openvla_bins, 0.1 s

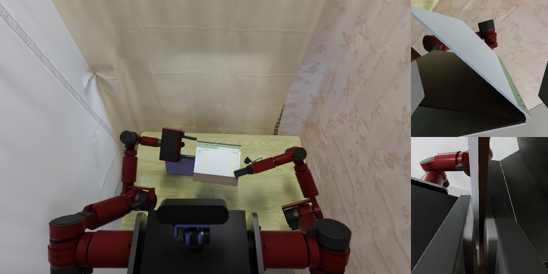R 135 156 984, -95 31 1, 6 17 98, 4. L -59 51 1075, 99 15 -3, 14 -98 -17, 78. Camera 1229, -1 -54 -84

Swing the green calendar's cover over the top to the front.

128 128 128 128 128 128 0 133 128 126 128 128 128 254
